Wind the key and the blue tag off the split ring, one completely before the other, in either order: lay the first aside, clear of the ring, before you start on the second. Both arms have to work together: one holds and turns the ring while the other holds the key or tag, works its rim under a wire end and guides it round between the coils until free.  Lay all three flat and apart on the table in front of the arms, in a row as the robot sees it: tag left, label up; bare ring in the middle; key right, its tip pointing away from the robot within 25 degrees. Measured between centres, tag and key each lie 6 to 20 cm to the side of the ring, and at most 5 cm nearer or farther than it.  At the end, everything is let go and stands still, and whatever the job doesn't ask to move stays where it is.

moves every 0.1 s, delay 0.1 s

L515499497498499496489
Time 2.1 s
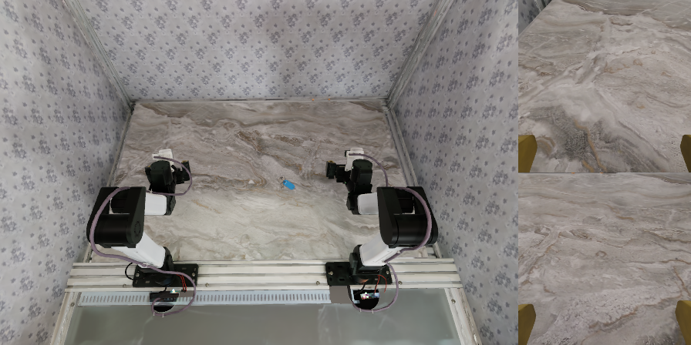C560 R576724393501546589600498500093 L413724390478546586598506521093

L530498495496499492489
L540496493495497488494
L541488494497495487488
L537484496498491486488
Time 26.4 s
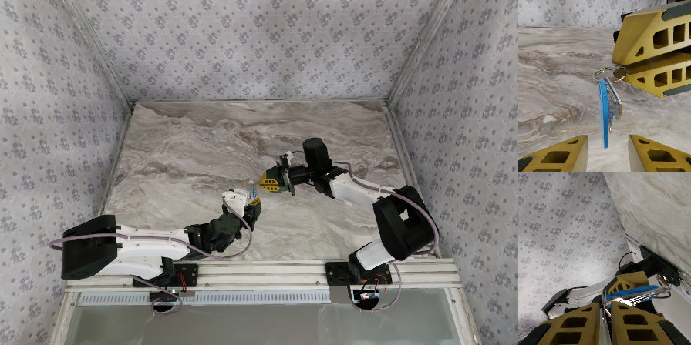C560 R498693353403521487525589462005 L494702346550527582587478455023

L502499505500499500495
L502500504
L502501504
L503500503
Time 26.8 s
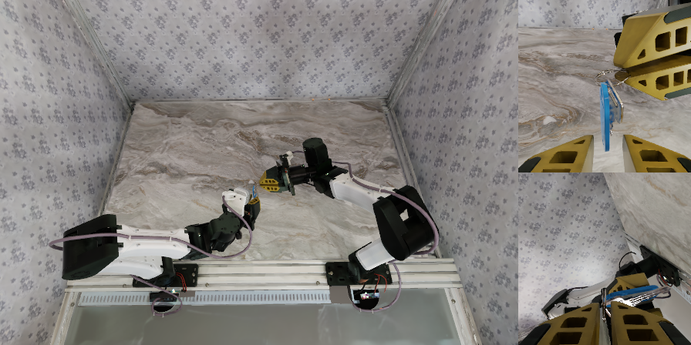C560 R498693353403521487525589462005 L494702347549527583587478455017

L503499502500500500493
L502498501500500499493
hold
hold
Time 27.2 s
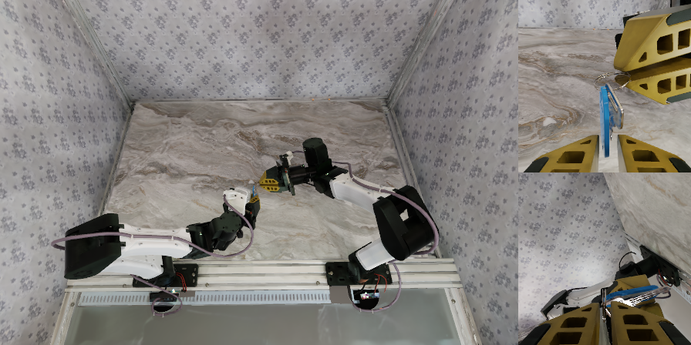C560 R498693353403521487525589462005 L494702347549526583587478456010

hold
hold
L501500500500501500491
L501500500500501500491
hold
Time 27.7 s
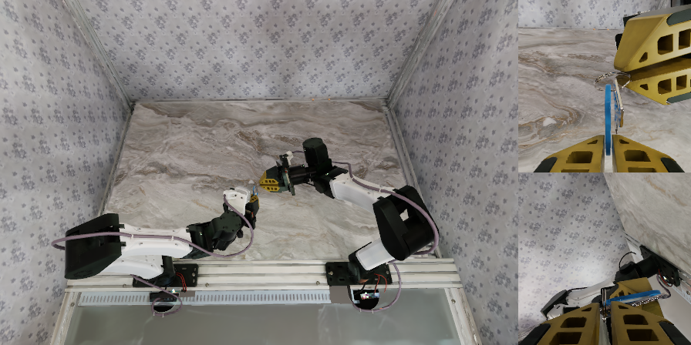C560 R498693353403521487525589462006 L494702347549526583587478456002

hold
hold
hold
hold
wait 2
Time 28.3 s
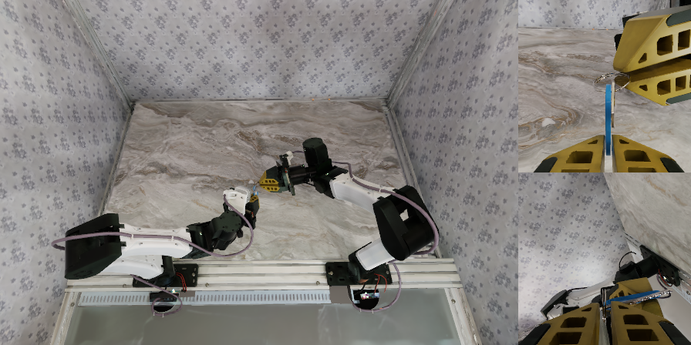C560 R498693353403521487525589462006 L495702347549526583587477456002

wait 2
R500500500500507502495 L498500501503504500499
R500500499500512504495 L497500502506509500499
R501501500501520506495 L495502502510515499499
R499499500501523508495 L493505501512518499499
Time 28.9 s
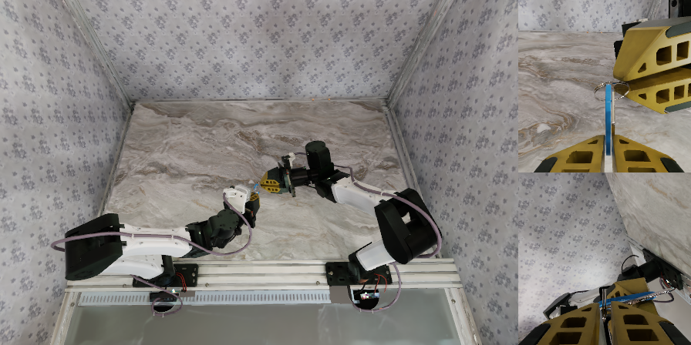C560 R499694353402520493521590461006 L495701348554524580584477450002

R498497500502524509495 L492502502514519497499
R499493500503524511495 L493499503515519496499
R499491499505522511495 L494497502514520494499
R500490498506520512495 L494495501512520494499
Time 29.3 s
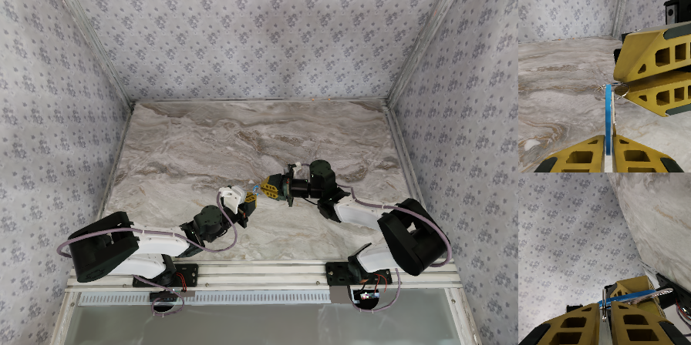C560 R499696352403516517508591460006 L494704349571515569570482431002

R500488496507516511495 L495493499510521494499
R500487494508513511495 L495493497508521495499
R501488492509509510495 L495494495505522497499
R501491490510506509495 L495497495503523499499
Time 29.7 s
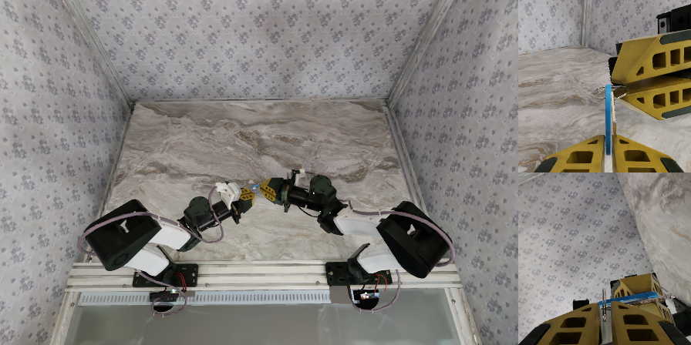C560 R499696352406508534496594465006 L494704350585507552552484416002

R501492490511503507495 L497498495502524501499
R503495492512503506495 L500500495501525503499
R503498491515499504495 L501502494503524503499
R503502489517496501495 L501507493504524503499
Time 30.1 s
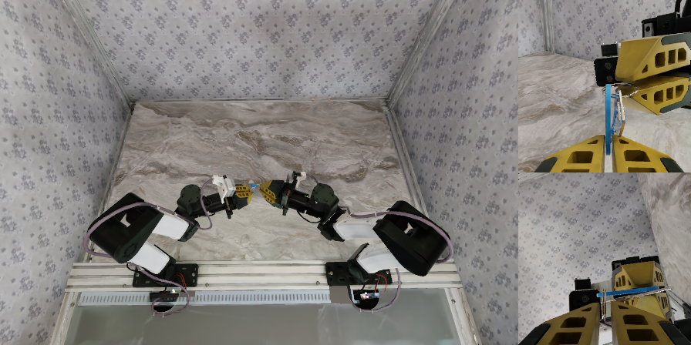C560 R499693350407498537488596475006 L493701350595504530530488405002

R502505487518491498495 L501510491506523502499
R502503485520487498495 L502507490509523500499
R501500483522483498495 L502503489513522498499
R501499482523481497495 L502501488515521497499
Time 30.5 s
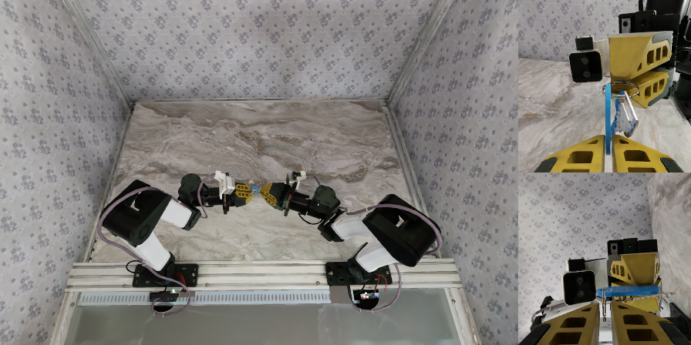C560 R499694348405495530492599489005 L494703349600503507507494400002

R500499481524480496495 L501501488516519497499
R499498483524480496495 L500500489517516498499
R498499485523480496495 L499500491517513499499
R499501486523480495495 L499503492517511500499
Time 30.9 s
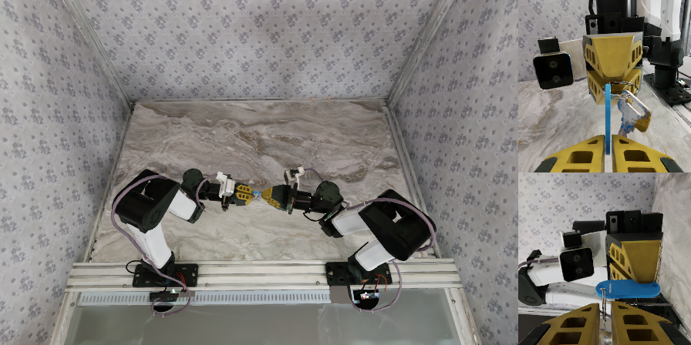C560 R500694344401495512495600508005 L495702347599500488488512401002

R500504487521480494495 L500506493516507502499
R500507488520480493495 L499509493514505504499
R500507489520481493495 L499508493513502505499
R501507488520481493495 L500508493512501505499
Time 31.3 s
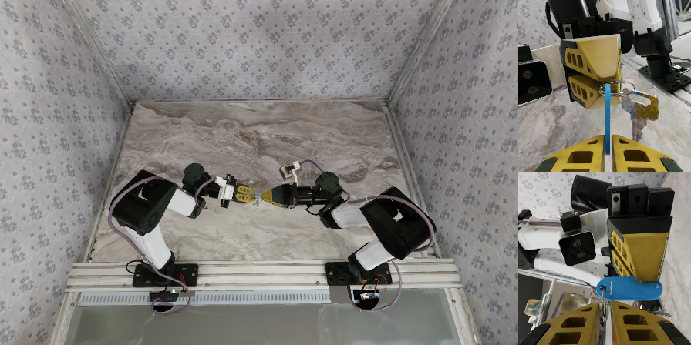C560 R499693341400498492496596528005 L495700345598502481481535408002

R502508489518483494495 L500510494510501506499
R503509490516485494495 L500511494509500507499
R504510489513486494495 L500511494507500508499
R504509489512487495495 L500511493506499509499
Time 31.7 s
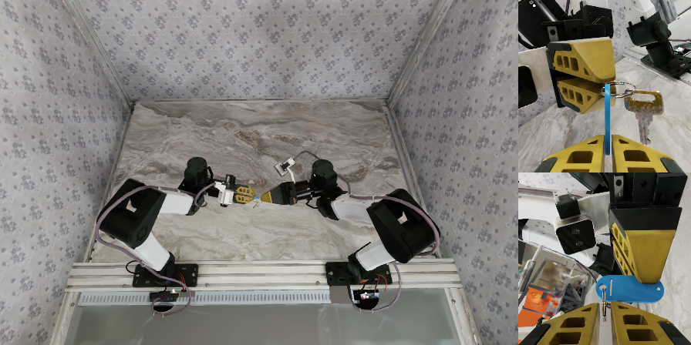C560 R499693340403506477494588547005 L495699345598507480479551417002

R505510489510489495495 L500511494505499509499
R505510489509489495495 L499512494505498510499
R505510489508490496495 L499512494504498511499
R505509489508489496495 L498510493505498511499
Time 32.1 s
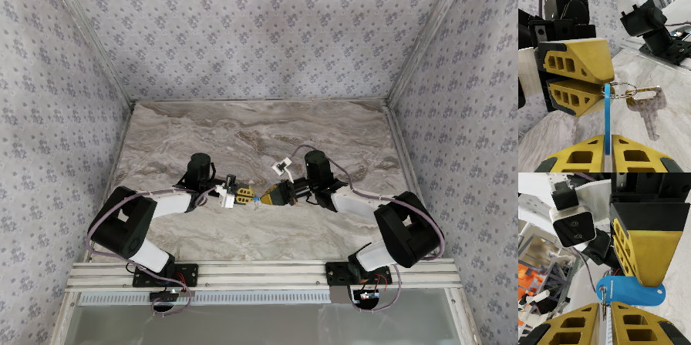C560 R499693339406513470492580559005 L495699345597513481477560424002

R506508488508489497495 L498510492505498512499
R506508487508489497495 L498509492506499513499
R506510486509488497495 L497510491506499515499
R506512485509488497495 L496512490507498517499
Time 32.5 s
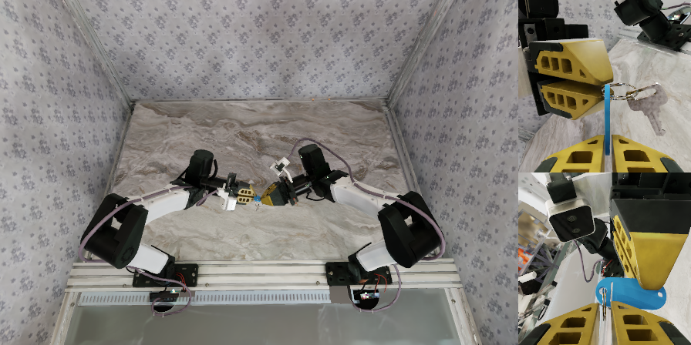C560 R499693338408519465488570570005 L496698344596521483473568432002

R505513485510488498495 L495512489509498520499
R506513484511488498495 L495511488510498523499
R505512484512489499495 L494510488511499525499
R504512485513489500495 L493509489511499527499
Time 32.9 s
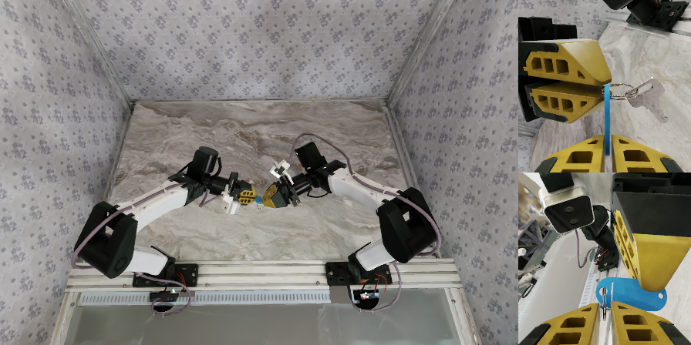C560 R501693337412525460480557580005 L497697343593535487464573442002

R502512485513491501495 L492509488511500528499
R501511485513491502495 L491508488511500529499
R500510485512492503495 L490506488510500530499
R500509484511493505495 L490504487509501530499
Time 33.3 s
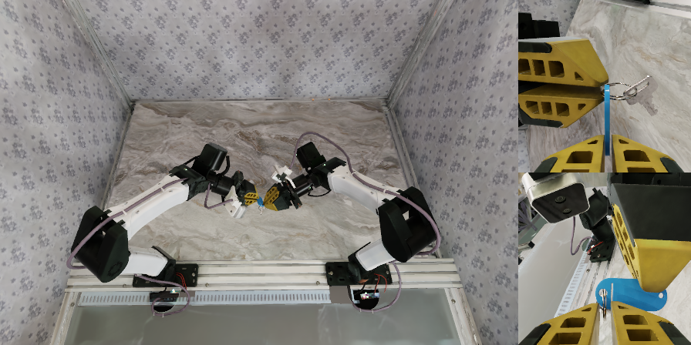C560 R502694335413529459473541587006 L497696342582557493447570452002

R500507483510494507495 L490502487507502530499
R500507484511495508495 L491502487506502530499
R500507486509497509495 L492503489505502530499
R499507487508497510495 L491503490504502529499
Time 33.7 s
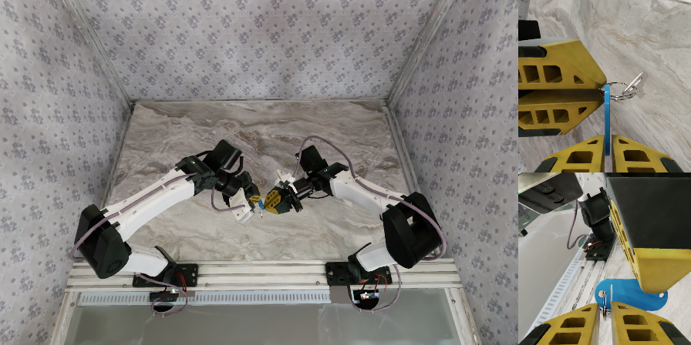C560 R502694333412528460467526591006 L498695340564577498428558461002

R498506488507498511495 L491501491503501529499
R498505489505498511495 L490500492503501528499
R498504489504499511495 L490499492503501527499
R497504490502499510495 L490498493503500525499
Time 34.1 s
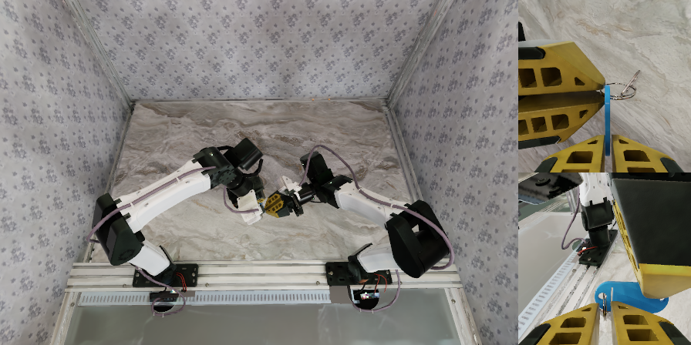C560 R502695331409521464465510593006 L499694339541591500414538466002

R497503491501499509495 L490498493502499523499
R497502491500499508495 L490497494502498521499
R498502492499499505495 L490498494501498515499
R498503492497498502495 L490499494500497510499
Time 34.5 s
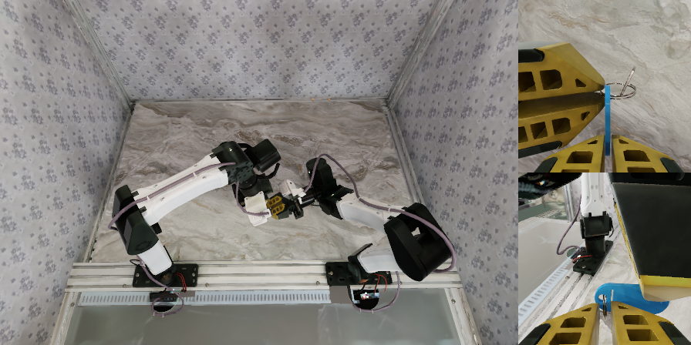C560 R502695331407514466466500594006 L499693338522597502407522470002

R498504492496498500495 L490500495499497507499
R498506492495498499495 L491502495499498506499
R499508492495498499495 L491503494498498506499
R499508493495498498495 L492503495498498506499
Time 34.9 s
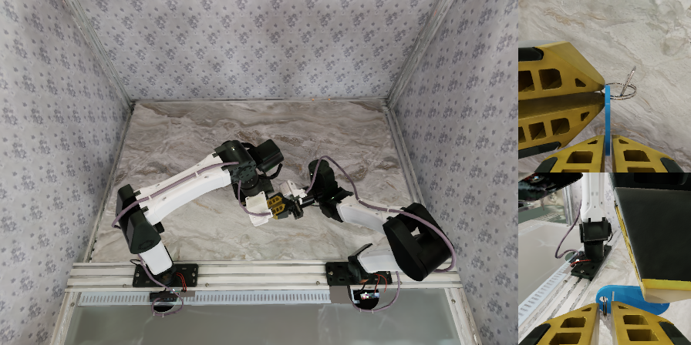C560 R502694330407511466466498594006 L499693338520598503407520470002

R500508495496498498495 L492503497499498505499
R501507498496499498495 L494502498499499504499
R501505498497499498495 L495501499
R501505498497499498495 L496500499
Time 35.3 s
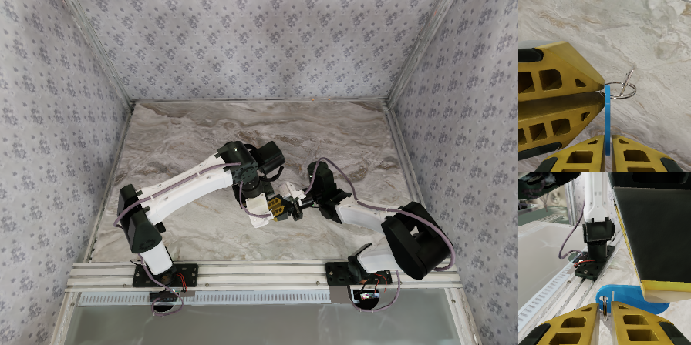C560 R501695329407511465464500593006 L498693337517599501407517468002

R501504499 L496499499
R501504498 L497500499
R501503499 L497499499
R501502499 L498499500
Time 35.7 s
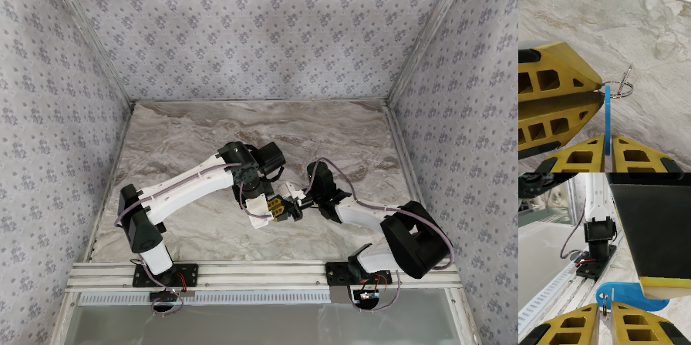C560 R502695329407511464464501593006 L498693336516599501406515468002

hold
hold
hold
hold
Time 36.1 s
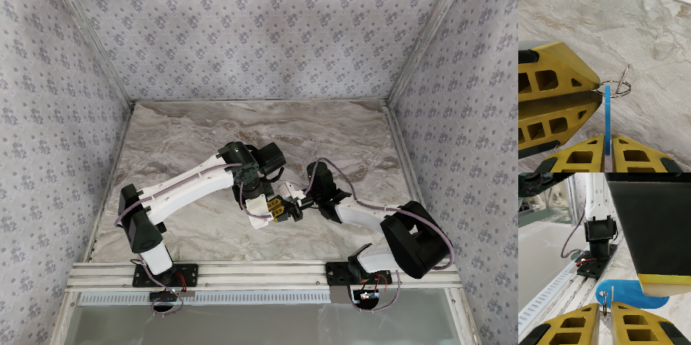C560 R502696329408511464464502593006 L498694336515599501406515468002

hold
R500500501498500497495 L498500501500499494499
R500500502497499494495 L497502502500499489499
R500500502495499491495 L496503502499498483499
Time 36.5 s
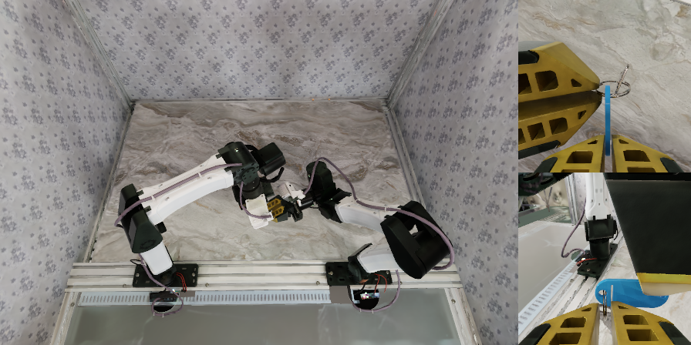C560 R502696329408513463464504593006 L497694336516599500407515468002

R500498504495499490495 L496501502499498478499
R501499504494499489495 L499501504499498475499
R501501504493499488495 L501504504498499473499
R502503504491500487495 L502507504497499472499
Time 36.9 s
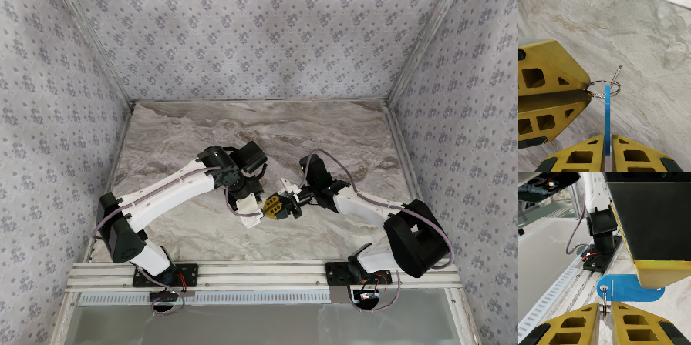C560 R501695330410519460462513592006 L495695336534594499413531462002

R503504504490500486495 L503506504497499472499
R503502504489501487495 L504505504496499471499
R503501504488502487495 L504505504496499471499
R504501504486503488495 L504505505494499471499
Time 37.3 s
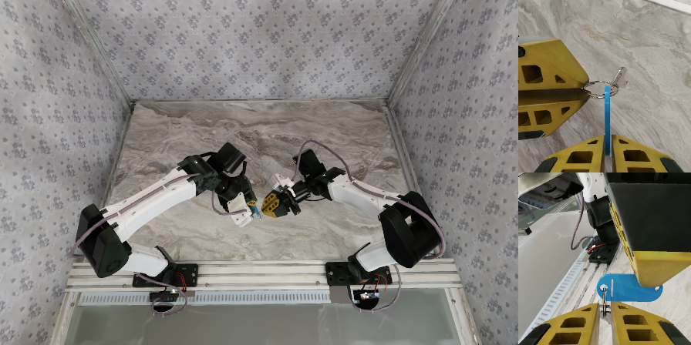C560 R500696331413526457464526589006 L494697337557582496425550456002

R503500506485504489495 L505504505494499472499
R503499507483505490495 L504503505492498472499
R503498507481506491495 L504502506491498472499
R502495507478508492495 L504501508490497473499
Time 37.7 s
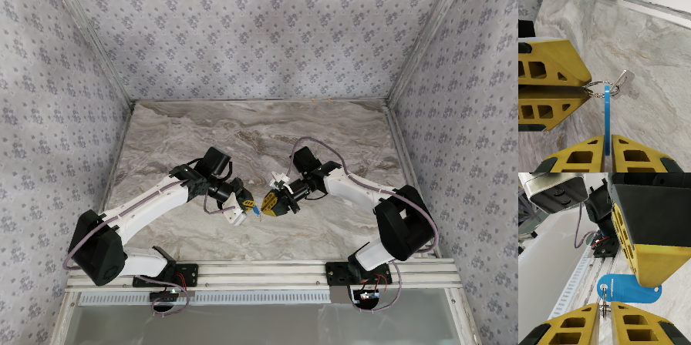C560 R500697332415529455468540586006 L494700338575565490440561448002

R502494508476509493495 L504500508489497474499
R502493509475511495495 L504500508487497475499
R501493510475511498495 L503500508485497477499
R501492509477511500495 L503500506485498479499
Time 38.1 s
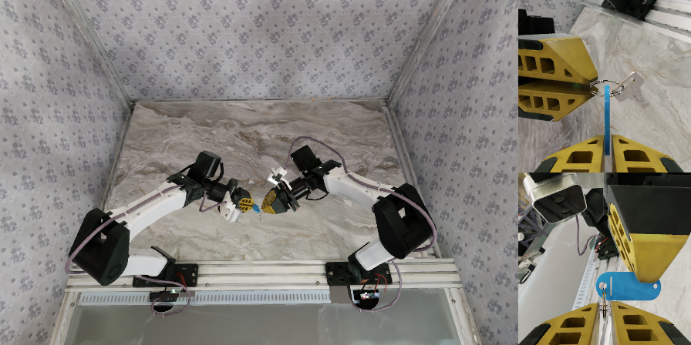C560 R500697334414528457480559578006 L494702339588546487457565437002

R500489508480511502495 L502497505487498481499
R500486508483511504495 L502493505489499483499
R499483509486510505495 L501491504490500484499
R499482510487510506495 L500490505490500485499
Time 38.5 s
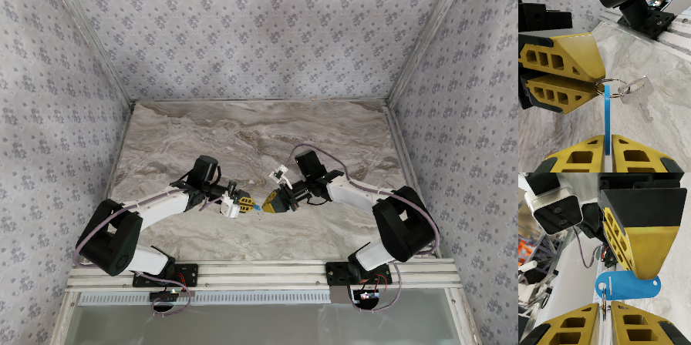C560 R501699335410521461490576565006 L495705340593532484467557425002

R499483509488509506495 L499490503491500486499
R499483508489510507495 L499490502491500487499
R499482509490510507495 L498488502492500488499
R499481510491512507495 L498488502491500489499
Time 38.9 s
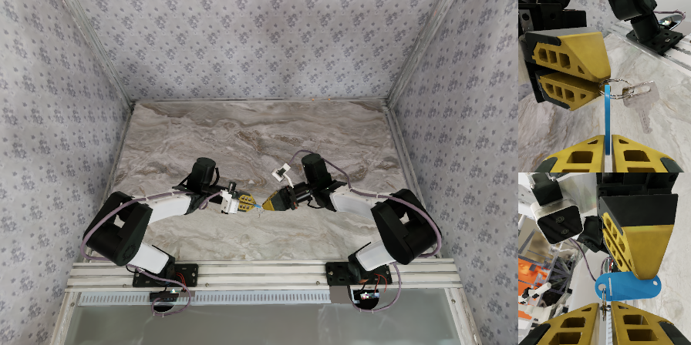C560 R501699336407514467495586551006 L495705341596522482473549417002

R499482511490513507495 L497488503491500490499
R499483512488515508495 L496490503488500491499
R498484512486517509495 L495491503487499492499
R498485513485518509495 L494491502486498493499
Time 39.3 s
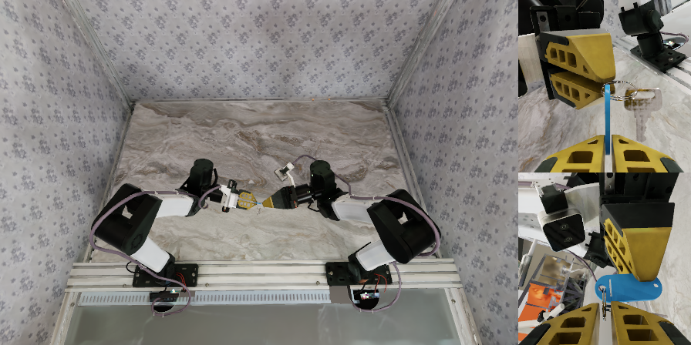C560 R501698338403508477498592539006 L496705343597514481477537410002

R498484512485519510495 L494489501486498493499
R498483512484520511495 L494488501486496493499
R499484512484520511495 L494488501487494494499
R499484513484521511495 L493487501488491495499
